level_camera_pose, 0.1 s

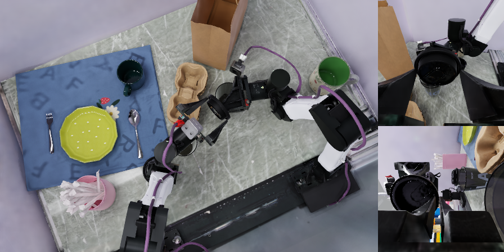R 90 1133 304, -99 1 -15, 1 100 -2, 9. L 65 1085 280, 74 -18 64, 65 0 -76, 86. Camera 1309, -1 98 21, 100 1 0
R522783326401501485501600498009 L516771320574482564565500424086

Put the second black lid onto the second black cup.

R522783326401501485501600499006 L516772320574484565566498425087
